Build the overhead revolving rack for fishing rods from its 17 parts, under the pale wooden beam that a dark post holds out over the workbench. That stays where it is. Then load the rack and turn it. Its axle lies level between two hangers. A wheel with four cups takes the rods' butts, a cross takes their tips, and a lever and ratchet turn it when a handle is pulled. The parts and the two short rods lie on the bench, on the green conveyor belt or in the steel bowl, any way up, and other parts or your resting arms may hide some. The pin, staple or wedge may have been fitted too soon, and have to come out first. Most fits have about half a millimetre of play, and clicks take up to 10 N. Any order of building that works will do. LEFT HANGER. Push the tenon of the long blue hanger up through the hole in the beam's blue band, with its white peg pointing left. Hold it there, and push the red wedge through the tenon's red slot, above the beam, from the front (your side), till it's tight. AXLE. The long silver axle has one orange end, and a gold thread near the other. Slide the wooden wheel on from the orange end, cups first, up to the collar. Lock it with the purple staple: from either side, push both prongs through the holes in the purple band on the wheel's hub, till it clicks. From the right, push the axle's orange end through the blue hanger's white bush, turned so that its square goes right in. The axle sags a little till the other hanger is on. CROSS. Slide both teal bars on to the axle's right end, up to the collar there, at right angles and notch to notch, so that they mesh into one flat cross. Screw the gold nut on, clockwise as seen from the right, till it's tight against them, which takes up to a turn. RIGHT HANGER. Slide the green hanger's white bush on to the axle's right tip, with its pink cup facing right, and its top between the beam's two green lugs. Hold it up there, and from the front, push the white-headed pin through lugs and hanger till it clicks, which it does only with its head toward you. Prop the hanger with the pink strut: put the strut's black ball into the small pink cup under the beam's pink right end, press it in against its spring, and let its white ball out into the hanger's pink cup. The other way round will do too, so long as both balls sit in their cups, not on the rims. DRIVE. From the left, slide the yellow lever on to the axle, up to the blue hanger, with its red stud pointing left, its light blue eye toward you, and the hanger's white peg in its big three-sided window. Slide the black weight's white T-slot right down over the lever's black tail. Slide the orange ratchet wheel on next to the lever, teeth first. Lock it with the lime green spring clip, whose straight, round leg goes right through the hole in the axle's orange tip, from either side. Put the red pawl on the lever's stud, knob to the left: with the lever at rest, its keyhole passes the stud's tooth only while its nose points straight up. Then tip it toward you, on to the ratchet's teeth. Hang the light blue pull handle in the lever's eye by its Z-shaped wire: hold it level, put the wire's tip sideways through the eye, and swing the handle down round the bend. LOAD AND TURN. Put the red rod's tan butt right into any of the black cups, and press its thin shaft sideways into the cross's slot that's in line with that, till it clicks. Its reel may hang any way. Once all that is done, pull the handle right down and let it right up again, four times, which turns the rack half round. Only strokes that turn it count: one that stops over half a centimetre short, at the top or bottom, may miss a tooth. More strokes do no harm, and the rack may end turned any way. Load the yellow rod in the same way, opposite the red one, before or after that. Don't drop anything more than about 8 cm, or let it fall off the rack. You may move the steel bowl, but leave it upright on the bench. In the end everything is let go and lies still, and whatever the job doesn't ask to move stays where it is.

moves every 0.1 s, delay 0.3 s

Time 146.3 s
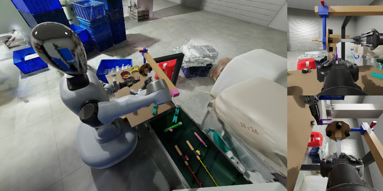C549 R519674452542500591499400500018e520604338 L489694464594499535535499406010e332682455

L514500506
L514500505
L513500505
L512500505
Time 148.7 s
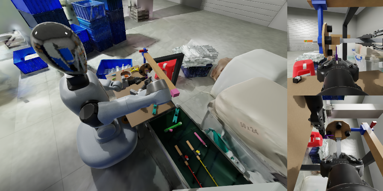C549 R519674452542500591499400500018e520604338 L508693472593499536536499407010e348695456

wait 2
L501500499
L500498499500499501491
L500498500
L501497499
hold
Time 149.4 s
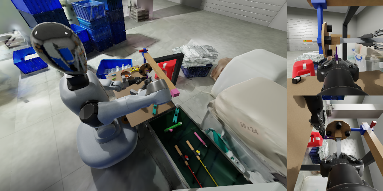C549 R519674452542500591499400500018e520604338 L509693472593500536536499407010e349695456

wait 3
L500499500
L500498500
L500497500
L500496500
L499496500
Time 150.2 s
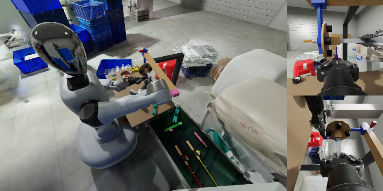C549 R519674452542500591499400500018e520604338 L509692472593500536536499407010e350696456

L499496501
L500497501
L500497501
L500494501
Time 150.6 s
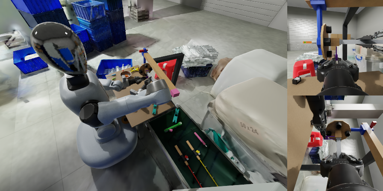C549 R519674452542500591499400500018e520604338 L509691472593500536536499407010e350696456

L499492501
L499490501
L500487502
L500485502
